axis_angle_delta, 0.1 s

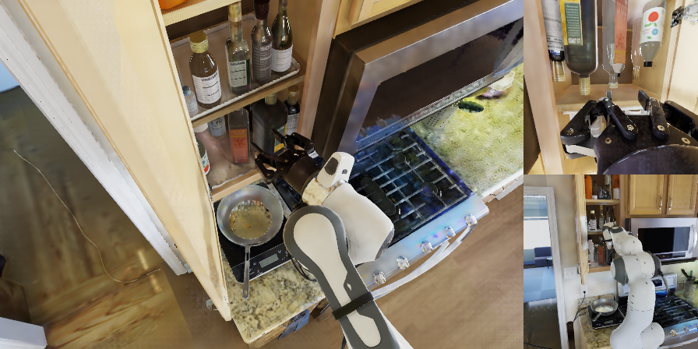R 702 78 763, 91 38 -14, -39 92 0, 56. Camera 259 224 1419, 47 -15 -87, -29 -96 1

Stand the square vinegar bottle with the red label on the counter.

position: 1.4 -1.0 0.0; rotation: 0.15 -0.25 -0.96 2.0; gripper: 5.6
